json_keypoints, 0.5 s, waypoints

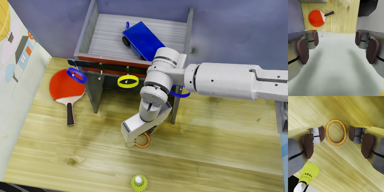R 437 18 31, 12 10 -99, 63 -77 0, 74. L 427 433 514, -1 -3 -100, -100 0 1, 102. Camera 61 -51 1092, 45 7 -89, 15 -99 0
{"right": {"points": [422.5, 6.4, 149.4, 407.4, 54.1, 30.7, 466.8, -18.5, 31.0]}, "left": {"points": [427.5, 436.2, 634.1, 365.9, 433.2, 514.5, 487.8, 432.9, 513.8]}}

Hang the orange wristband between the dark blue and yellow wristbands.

{"right": {"points": [419.8, 7.6, 139.7, 404.1, 55.4, 20.9, 464.2, -17.4, 21.2]}, "left": {"points": [427.4, 436.1, 634.1, 365.8, 433.2, 514.5, 487.8, 432.8, 513.8]}}
